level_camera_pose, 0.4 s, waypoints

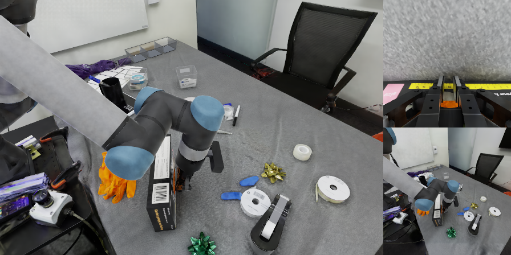R -65 566 375, -30 95 -1, 6 0 -100, 15. Camera 601, -3 67 74, 100 5 0
R484642344470595499506500400015

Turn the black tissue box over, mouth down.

R481642344466594498506501400014
